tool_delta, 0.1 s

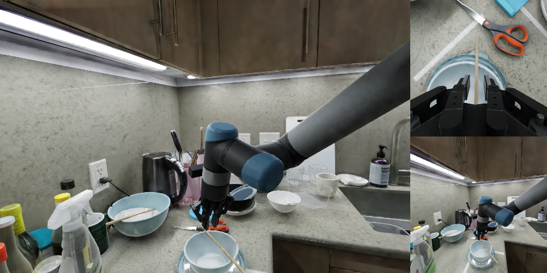R 2 337 543, -12 96 24, 89 0 46, 22. Camera 441, -1 15 99, 100 4 0

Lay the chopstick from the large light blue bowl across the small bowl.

R501499501500500500499
